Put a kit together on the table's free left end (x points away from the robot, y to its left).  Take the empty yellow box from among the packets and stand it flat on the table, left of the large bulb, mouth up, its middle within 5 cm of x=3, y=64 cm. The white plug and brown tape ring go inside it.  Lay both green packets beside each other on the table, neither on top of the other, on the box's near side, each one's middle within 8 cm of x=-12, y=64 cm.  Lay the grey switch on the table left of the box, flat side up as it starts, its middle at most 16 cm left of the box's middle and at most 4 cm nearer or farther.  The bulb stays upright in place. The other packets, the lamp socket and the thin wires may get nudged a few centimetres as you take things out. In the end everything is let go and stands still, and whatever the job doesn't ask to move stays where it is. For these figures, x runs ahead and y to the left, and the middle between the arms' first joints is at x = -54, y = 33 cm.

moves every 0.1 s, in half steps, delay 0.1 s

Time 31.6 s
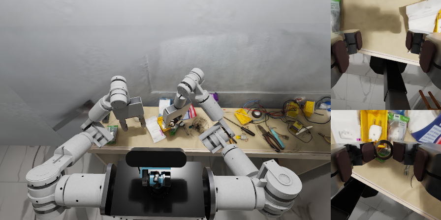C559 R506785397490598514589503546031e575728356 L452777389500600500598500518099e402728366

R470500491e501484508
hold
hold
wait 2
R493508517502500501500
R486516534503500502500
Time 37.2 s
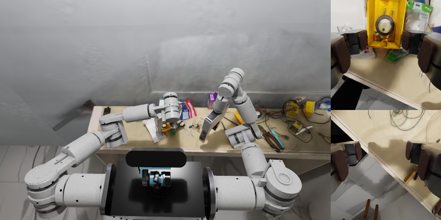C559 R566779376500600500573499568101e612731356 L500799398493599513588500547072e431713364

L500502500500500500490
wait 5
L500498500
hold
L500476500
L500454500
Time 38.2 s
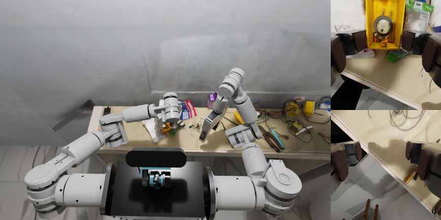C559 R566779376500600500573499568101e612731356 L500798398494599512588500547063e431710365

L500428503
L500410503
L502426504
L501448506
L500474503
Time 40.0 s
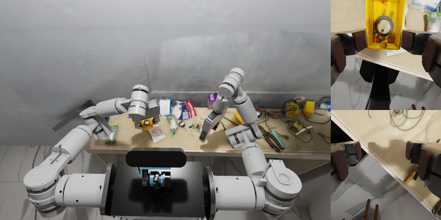C559 R566779376500600500573499568101e612731356 L466774391496599513597501522063e403711372

L380502510491520506500e436548489
L385506509484520506500
L386512529489518502500
L390520545494516498500
L408534564503510495500e407528476
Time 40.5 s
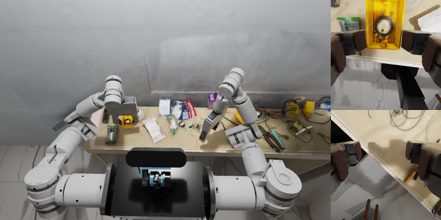C559 R566779376500600500573499568101e612731356 L434776397495600505600505502063e381718370

L422546582510506493500e414534469
L438560576511506495500
L446568572512502496500
L472566544506502499500
L487562515
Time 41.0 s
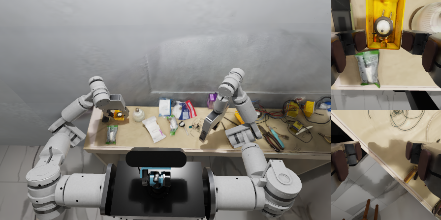C559 R566779376500600500573499568101e612731356 L419791417499599515600501498063e363726363

L499546504
L498532499
L498516499
L500504500
hold
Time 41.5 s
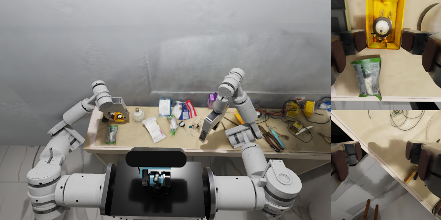C559 R566779376500600500573499568101e612731356 L420799417499599514600501497063e362729360

hold
hold
L500500500500500500528
L500500500500500500528
L498498499500500500506
hold
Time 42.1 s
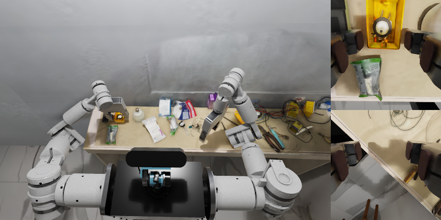C559 R566779376500600500573499568101e612731356 L420799417499599514600501497085e362729361

L502470497
L501442496
L520430465494500498500
L544428431487500498500
L574446423484500498500
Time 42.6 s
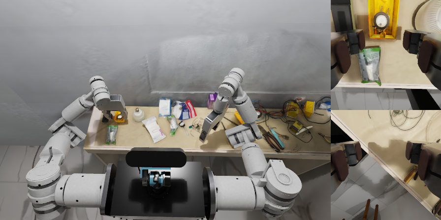C559 R566779376500600500573499568101e612731356 L423786409499600508600501498087e369724365

L596464423484498498500
L616478447491498499509
L629486474497498500509
L634492484498498499506
L633496492500498497500
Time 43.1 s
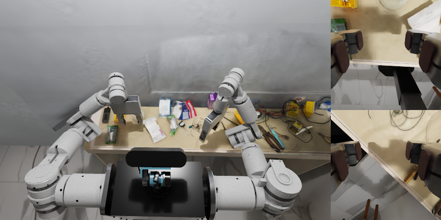C559 R566779376500600500573500568101e612731356 L454780396500600500600500501097e393719370

L632500501501496496500
L633502506501496496500e599480492
L630506514500498493500e591478489
L631508519498498489500
L624510522498496489500
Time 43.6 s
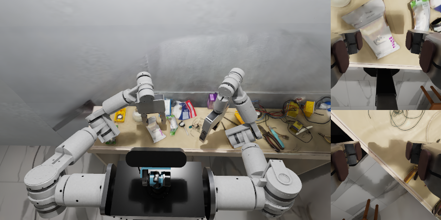C559 R566779376500600500573500568101e612731356 L490782400507600500600493504098e417712369

L620510521500496490500
L587508515500498493500
L559504507499500494500
L529502504
L502498504
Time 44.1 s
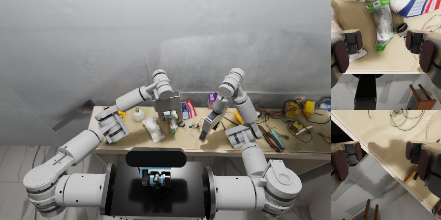C559 R566779376500600500573500568101e612731356 L511784404514599500599486507098e429705367

hold
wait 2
L492518514507500507488
L484538530514500512488
L478558534515500513485
L480576532514500512486
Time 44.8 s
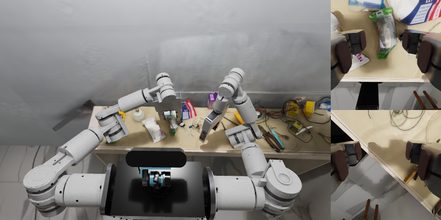C559 R566779376500600500573500568101e612731356 L508790410507599509600493505070e429705367

L487562515507500507500
L496542499
L500530497
L498524499
L500520500
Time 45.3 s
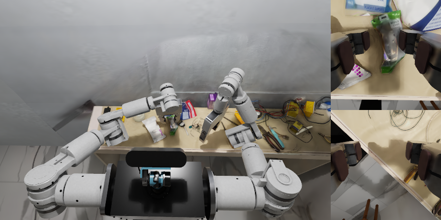C559 R566779376500600500573500568101e612731356 L508802411504599512600495504071e430711365

L500518500e503520492
L498512499500500500482e503518492
L500506497498500499481
L500504500498500499483
L500504500500500500487
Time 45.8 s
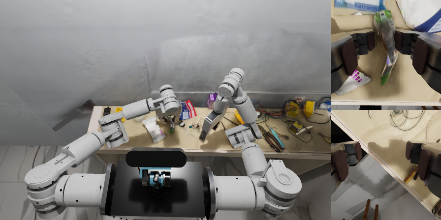C559 R566779376500600500573500568101e612731356 L507805412504599512600495505033e430714364

L500504500500500500485
L500504500500500500487
hold
hold
hold
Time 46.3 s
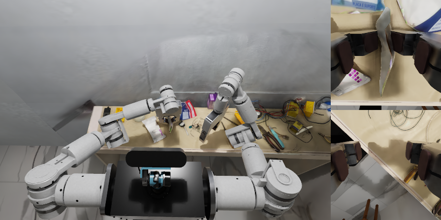C559 R566779376500600500573500568101e612731356 L507805411504599511600495505020e430714364

hold
hold
L500498500
L500498500
L499478494
L497462490
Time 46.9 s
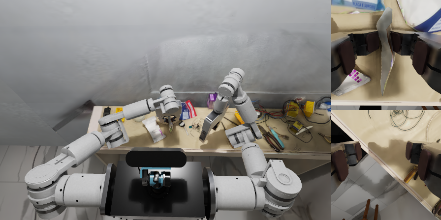C559 R566779376500600500573500568101e612731356 L507804411504599511600496504019e430713365

L499438494
L500418497
L502430501
L502450504
L500474503
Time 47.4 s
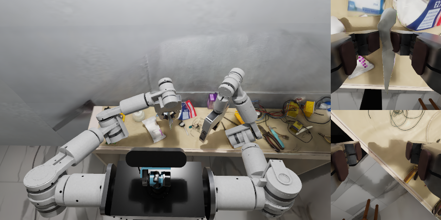C559 R566779376500600500573500568101e612731356 L507788410504599511600495505019e429706367

L500492503
hold
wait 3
L475486487498502499500
L451474472498502496500
L417470468497504493500e422562513
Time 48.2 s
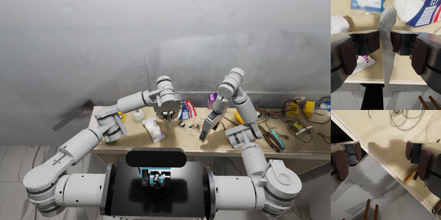C559 R566779376500600500573500568101e612731356 L502784407506599511600494504019e422707368

L390472461496508492500e404574508
L380488469495508489500
L370500479495508489500
L366504481495510489500
L368506482495508489500
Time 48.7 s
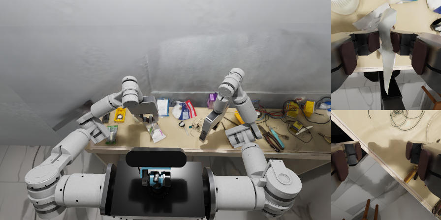C559 R566779376500600500573500568101e612731356 L469780398515599505599485495019e394722368

L367512484490506490500
L367518484486508492500
L384552491490506493500
L404586498494506491500e408562432
L440590494497504493500
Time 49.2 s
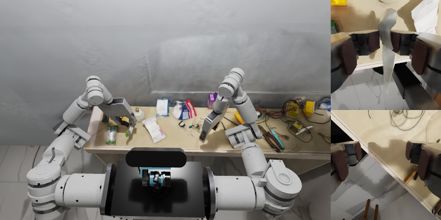C559 R566779376500600500573500568101e612731356 L438791395524597495596476487019e366733359

L472582495
L489558495
L495538497
L500518500
L501504498
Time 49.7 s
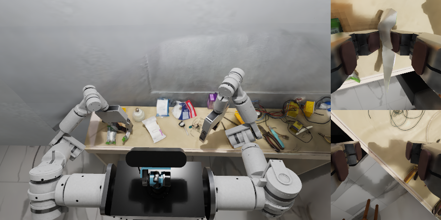C559 R566779376500600500573500568101e612731356 L435804394525597495596475488019e359742351

hold
hold
L497496500501500498514
L497492500501500498514
L496490499500500500518
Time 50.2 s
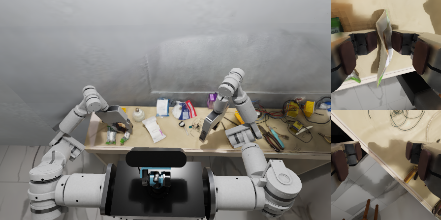C559 R566779376500600500573500568101e612731356 L434804394525597495596474488031e359742350

L497490500499500502519
L496490502500500500517
L496488502500500500514
L494478501500500500510
L492466501500500500507
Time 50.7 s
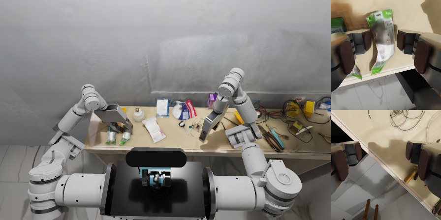C559 R566779376500600500573500568101e612731356 L433801394525597495596474488066e358739353

L488444504499500502514
L483424507499498502515
L472406522503494510515
L461398534508492520511
L460402543509492526509
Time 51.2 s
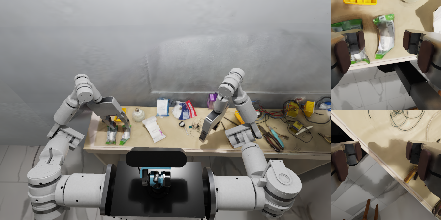C559 R566779376500600500573500568101e612731356 L425780398517599497598483492093e361726361

L459408544508490527506
L471432534505492521505
L484456523502496514500
L492480511503498507500
L499494504
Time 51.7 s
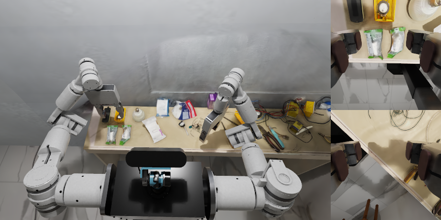C559 R566779376500600500573500568101e612731356 L419765405500600501600500497101e368710370

hold
hold
hold
hold
hold
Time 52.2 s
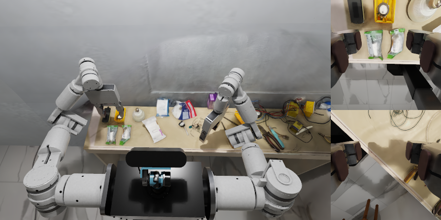C559 R566779376500600500573500568101e612731356 L419765405500600501600500497101e368709370

hold
hold
hold
hold
hold
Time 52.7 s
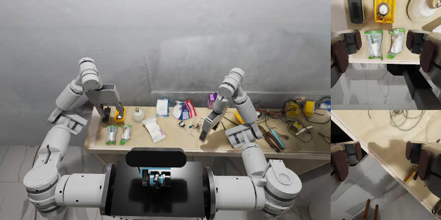C559 R566779376500600500573500568101e612731356 L419765405500600501600500497101e368709370

hold
hold
hold
hold
hold
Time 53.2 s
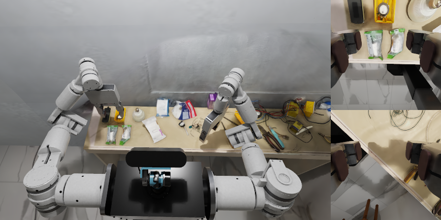C559 R566779376500600500573500568101e612731356 L419765405500600501600500497101e368709370

done
